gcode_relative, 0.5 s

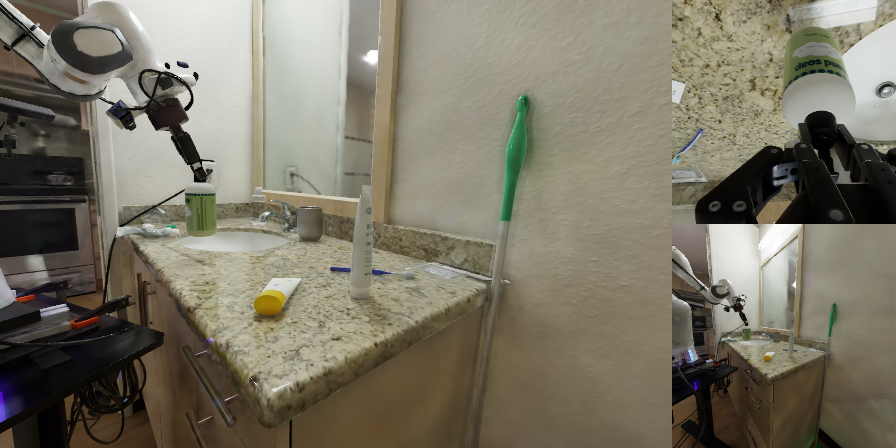R 328 -232 205, 35 -26 -90, 60 80 0, 27. Camera -187 -799 201, 91 38 -15, 39 -92 3

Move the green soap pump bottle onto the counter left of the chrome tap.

G91 G1 X93.1 Y64.0 Z9.2 A0.2 B0.0 C4.4 S0.4
